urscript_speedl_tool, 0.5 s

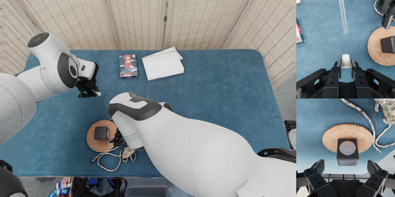R -166 759 173, -71 71 -1, 2 0 -100, 85. L -245 705 337, 21 98 -4, -15 0 -99, 18. Camera 858, -1 92 39, 100 1 0

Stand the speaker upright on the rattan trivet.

speedl(in_tool([0.005, -0.008, -0.121, 0.02, 0.01, 0.02]), a=5) # right
rq_move(1) # right
speedl(in_tool([0.000, 0.000, 0.000, 0.00, 0.00, 0.00]), a=5) # left
rq_move(255) # left
